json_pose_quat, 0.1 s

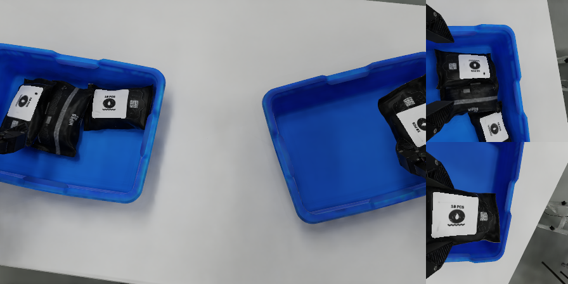R 500 -311 144, 56 15 -82, 45 -88 14, 69. L 473 355 116, 51 -11 -86, -24 -97 -2, 80. Camera 230 -9 919, 29 3 -96, 9 -100 0
{"right": {"position": [0.500, -0.311, 0.144], "rotation": [0.003, -0.922, -0.241, -0.303], "gripper": 0.069}, "left": {"position": [0.473, 0.355, 0.116], "rotation": [0.022, 0.956, -0.118, 0.268], "gripper": 0.080}}

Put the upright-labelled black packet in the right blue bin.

{"right": {"position": [0.503, -0.323, 0.141], "rotation": [-0.005, -0.928, -0.217, -0.304], "gripper": 0.040}, "left": {"position": [0.476, 0.358, 0.100], "rotation": [0.011, 0.960, -0.093, 0.264]}}
